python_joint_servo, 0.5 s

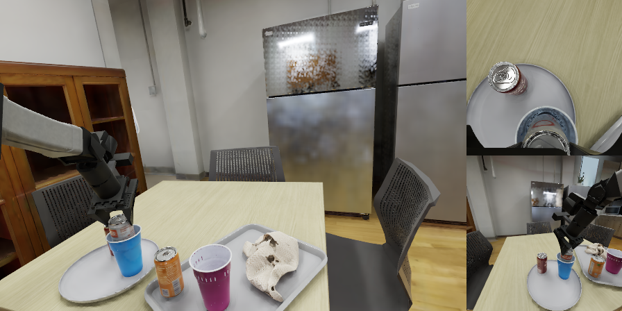R joints 14 119 96 -35 0 0, 475 118 156, 51 13 -85, 24 -97 0, 55. Camera -37 -338 453, 94 23 -23, 21 -97 -11
arm.servo_j([0.244, 2.079, 1.681, -0.613, 0.000, -0.002])
arm.gripper.move(0.055)

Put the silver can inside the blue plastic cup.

arm.servo_j([0.238, 2.197, 1.740, -0.620, -0.005, -0.007])
arm.gripper.move(0.014)
